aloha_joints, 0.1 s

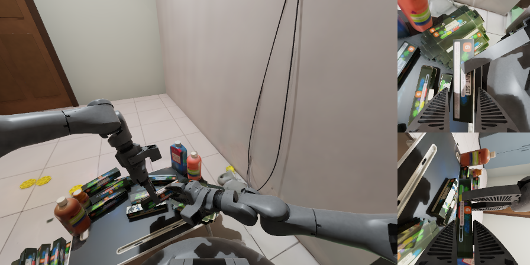R joints -15 -49 -80 -117 -43 -12 13, 468 145 147, 48 77 -43, 24 35 90, 38. L joints -30 60 92 -101 -42 61 -55, 452 207 142, -11 -30 -95, -87 -44 24, 62. Base. Camera 37 27 713, 84 0 -54, 0 -100 0
[-0.516, 1.054, 1.604, -1.767, -0.738, 1.073, -0.955, 0.52, -0.257, -0.849, -1.402, -2.037, -0.758, -0.212, 0.220, 0.31, 0.000, 0.000, 0.000]

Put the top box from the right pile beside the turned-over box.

[-0.535, 1.060, 1.610, -1.770, -0.731, 1.079, -0.988, 0.53, -0.257, -0.849, -1.402, -2.037, -0.758, -0.212, 0.220, 0.29, 0.000, 0.000, 0.001]
